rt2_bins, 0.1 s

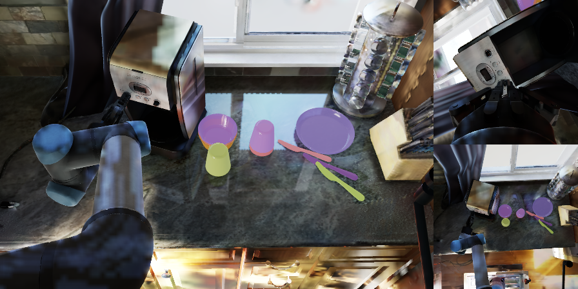R 591 155 242, 95 -30 0, 14 43 -89, 9. Camera -85 -101 997, 58 1 -81, 2 -100 0

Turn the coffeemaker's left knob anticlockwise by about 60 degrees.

0 128 127 128 128 127 128 240
